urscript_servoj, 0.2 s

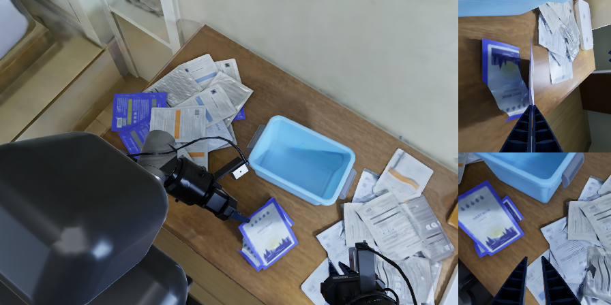R joints 27 -63 -29 -119 86 -66 50, 288 -357 174, 40 43 -81, 66 -75 -7, 18. L joints -19 18 -42 -117 -139 -62 -135, 266 -129 119, 19 -75 -63, -21 -66 72, 1. Camera 100 -202 1041, 29 21 -93, 59 -81 0
servoj([0.4740, -1.0925, -0.5126, -2.0701, 1.5096, -1.1564, 0.8737]) # right
rq_move(210) # right
servoj([-0.3253, 0.3224, -0.7363, -2.0490, -2.4330, -1.0850, -2.3583]) # left
rq_move(253) # left

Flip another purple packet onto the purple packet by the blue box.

rq_move(209) # right
servoj([-0.2822, 0.3932, -0.7309, -1.9257, -2.3313, -0.9478, -2.2108]) # left
rq_move(255) # left
